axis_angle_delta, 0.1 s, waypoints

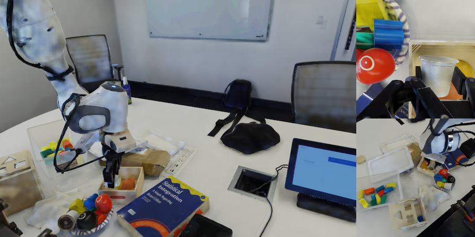R 504 -16 76, -9 13 -99, 91 41 -2, 46. Camera 38 -536 631, 79 43 -44, 46 -89 -3

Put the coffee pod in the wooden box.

position: 1.9 1.0 -4.3; rotation: 0.81 -0.29 0.52 1.9; gripper: 0.6
